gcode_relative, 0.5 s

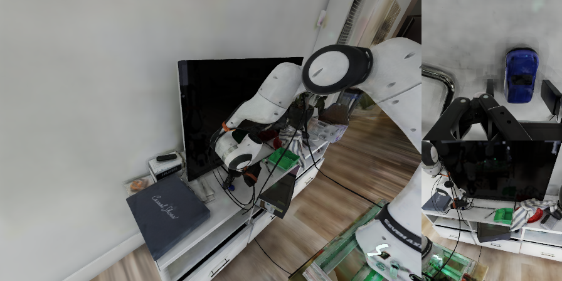R 523 203 17, 24 15 -96, -52 86 1, 58. Camera 45 581 670, 74 -41 -53, -47 -88 3

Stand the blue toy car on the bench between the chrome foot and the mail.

G91 G1 X-1.1 Y-0.7 Z1.8
